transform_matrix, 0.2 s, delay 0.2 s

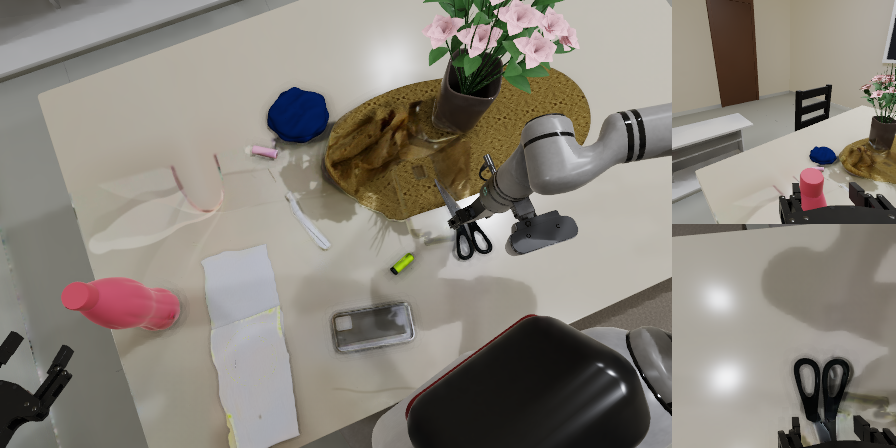R 228 -272 49, 0 0 -100, 27 96 0, 61. L 371 353 336, 62 -69 -37, -75 -66 0, 58. Camera 192 62 873, 20 -14 -97, -57 -82 0
right matrix: -0.964 0.266 0.003 0.228 0.266 0.964 -0.003 -0.272 -0.004 -0.002 -1.000 0.049; gripper: 0.061
left matrix: 0.250 -0.748 0.615 0.371 -0.277 -0.664 -0.694 0.353 0.928 0.003 -0.373 0.336; gripper: 0.058

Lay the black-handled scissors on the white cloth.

right matrix: -0.965 0.263 0.004 0.228 0.263 0.965 -0.003 -0.271 -0.005 -0.002 -1.000 0.044; gripper: 0.062
left matrix: 0.249 -0.748 0.616 0.371 -0.278 -0.664 -0.694 0.353 0.928 0.001 -0.374 0.336
